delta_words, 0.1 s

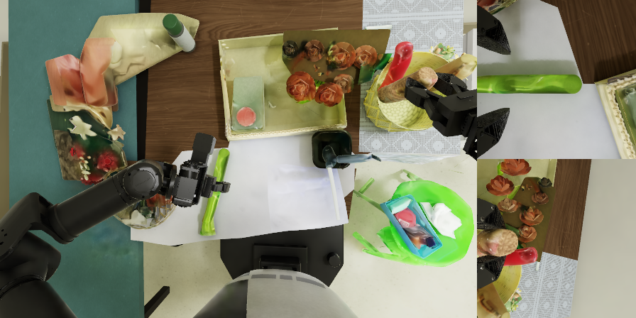R 290 630 179, -19 73 66, 97 4 24, 31. L -216 841 -55, 0 100 -1, 97 0 -26, 75. Camera 934, -15 99 2, 99 15 0

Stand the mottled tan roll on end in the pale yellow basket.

R left 3 down 8 near 2 ccw 1 tipright 1 close 4 L right 0 tipaway 0 open 1
